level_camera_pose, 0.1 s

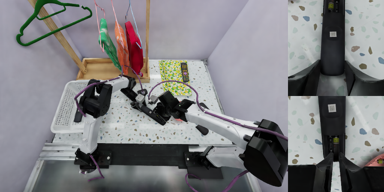R 113 649 201, -34 91 23, 59 2 81, 9. L -1 684 274, 74 43 -52, -56 -2 -83, 46. Camera 703, 0 88 47, 100 0 0
R528662300466591523559502581009 L500671318574543448444498417046

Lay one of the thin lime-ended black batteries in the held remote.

R529665300468592520559503580000 L500671318574543448444498417000
